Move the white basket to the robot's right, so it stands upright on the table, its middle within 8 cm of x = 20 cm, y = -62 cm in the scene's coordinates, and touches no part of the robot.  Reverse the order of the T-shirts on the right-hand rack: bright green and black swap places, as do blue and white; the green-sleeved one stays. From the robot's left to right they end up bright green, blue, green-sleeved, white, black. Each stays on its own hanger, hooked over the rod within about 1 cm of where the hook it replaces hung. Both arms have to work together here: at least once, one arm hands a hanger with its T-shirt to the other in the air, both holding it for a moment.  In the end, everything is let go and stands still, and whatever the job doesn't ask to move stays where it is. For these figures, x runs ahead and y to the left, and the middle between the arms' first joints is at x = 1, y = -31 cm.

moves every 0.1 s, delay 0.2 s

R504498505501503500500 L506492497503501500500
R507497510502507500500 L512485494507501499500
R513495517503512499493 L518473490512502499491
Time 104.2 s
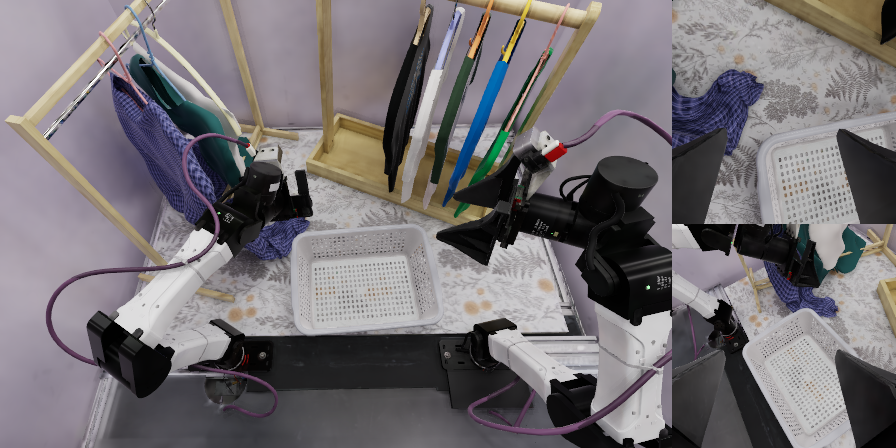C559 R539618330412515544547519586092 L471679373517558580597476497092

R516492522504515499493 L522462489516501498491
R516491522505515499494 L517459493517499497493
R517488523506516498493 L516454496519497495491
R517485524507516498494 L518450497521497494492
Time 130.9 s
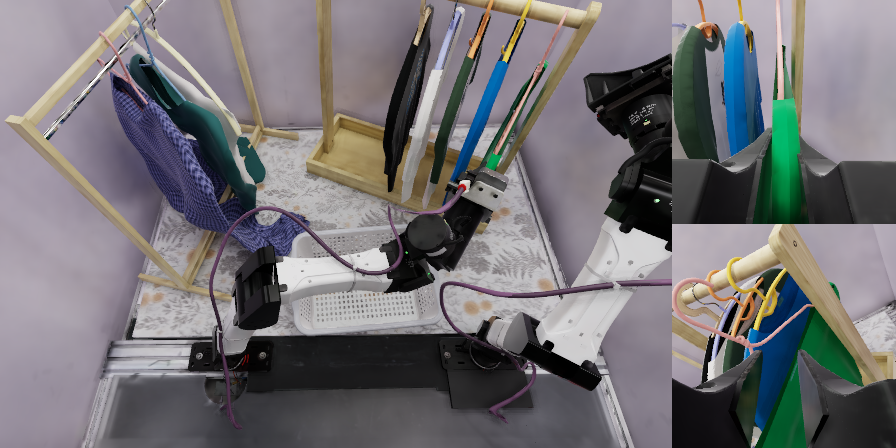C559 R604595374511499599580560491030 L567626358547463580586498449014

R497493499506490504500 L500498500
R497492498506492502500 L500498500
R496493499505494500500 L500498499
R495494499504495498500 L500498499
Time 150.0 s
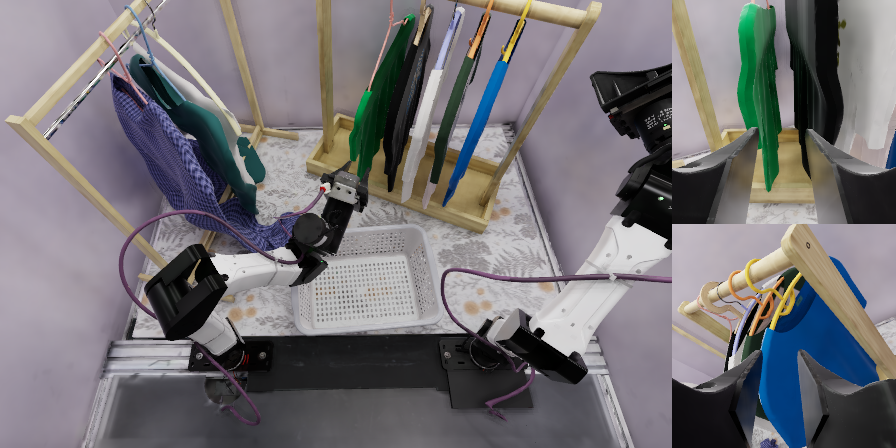C559 R604594374501494600576565503030 L511652382531462587594500466040

L514498501499498502500
L512499503499498502500
L512498502
L513497501
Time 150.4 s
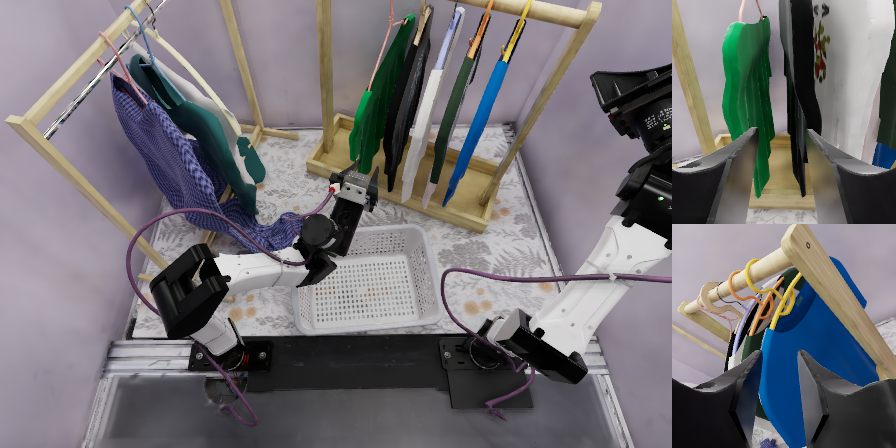C559 R604594374501494600576565503030 L515650380532462587594500466040

L513496500
L512496501499499501500
L511497501
L507498503
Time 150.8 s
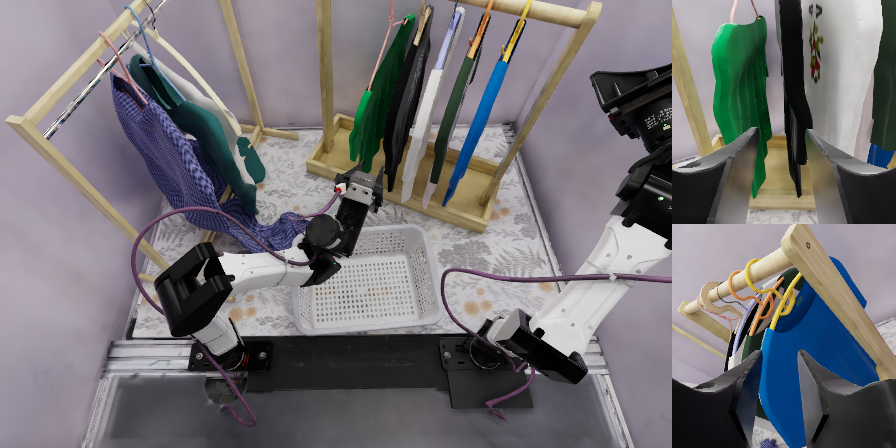C559 R604594374501494600576565503030 L518650379532462587594500465040

L506499503
L505499504
L505499504
L505499503
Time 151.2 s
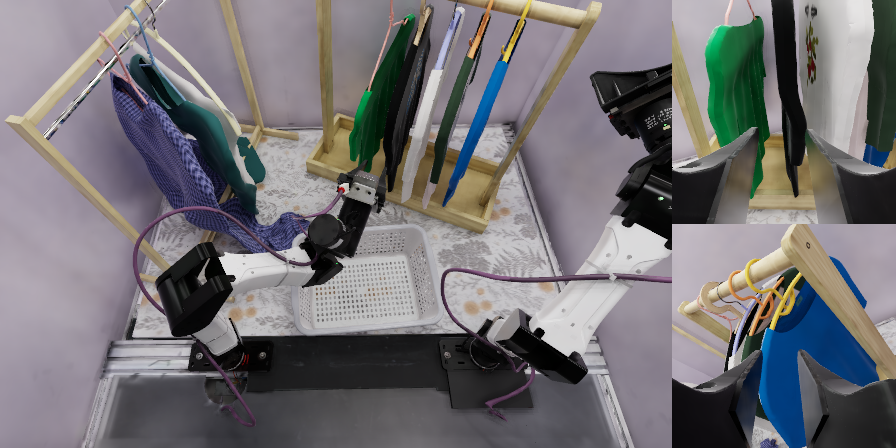C559 R604594374501494600576565503030 L519650379533463587594500465040

L505498503
L504499503
L502500502
hold
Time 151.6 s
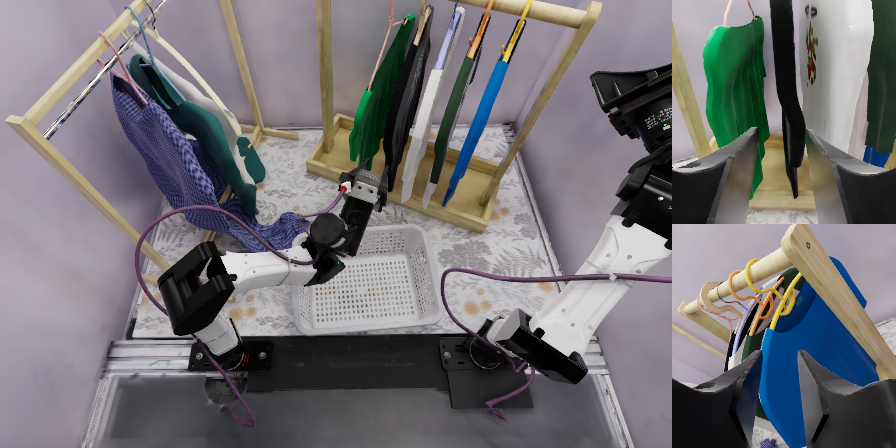C559 R604594374501494600576565503030 L520649380532463587594500466040

hold
hold
hold
L505496506500502500500
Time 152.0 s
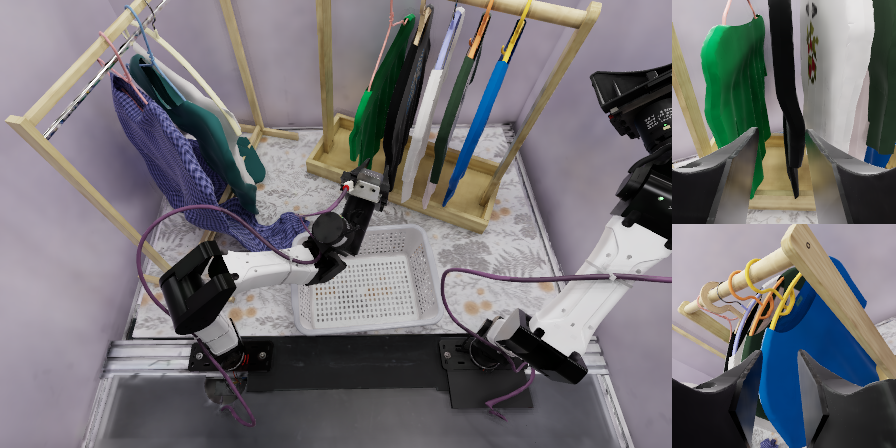C559 R604594374501494600576565503030 L520649380532463588594501466040

L509492513500503499500
L511489522
L511488529
L511490532
L513490532499504501500
